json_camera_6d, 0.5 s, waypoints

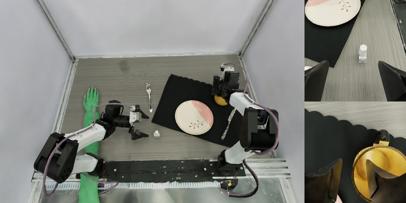R 368 -65 1029, 7 -30 95, 100 6 -5, 39. L -27 121 911, 97 11 22, 0 88 -47, 86. Camera 945, -3 -50 -86
{"right": {"position": [0.368, -0.065, 1.029], "rotation": [0.037, -0.951, -0.306, 0.997, 0.056, -0.055], "gripper": 0.039}, "left": {"position": [-0.027, 0.121, 0.911], "rotation": [0.244, -0.453, -0.857, 0.003, 0.884, -0.467], "gripper": 0.086}}

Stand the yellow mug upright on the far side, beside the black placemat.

{"right": {"position": [0.368, -0.062, 1.032], "rotation": [0.028, -0.955, -0.296, 0.998, 0.044, -0.050], "gripper": 0.040}, "left": {"position": [-0.029, 0.140, 0.911], "rotation": [0.259, -0.486, -0.834, -0.025, 0.860, -0.509], "gripper": 0.087}}
